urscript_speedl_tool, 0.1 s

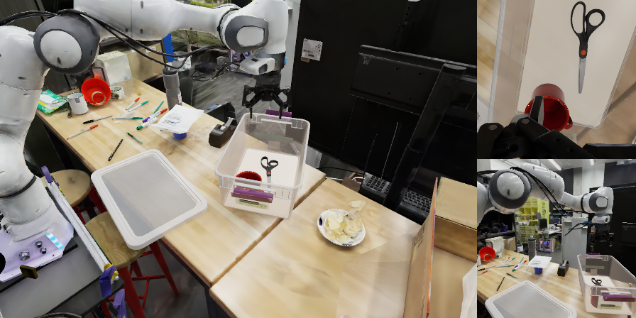R 86 447 788, 0 100 -1, 100 0 -5, 88. Camera 699, 0 62 79, 100 0 0

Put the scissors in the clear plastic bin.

speedl(in_tool([0.000, 0.000, 0.000, 0.00, 0.00, 0.00]), a=5)
rq_move(0)
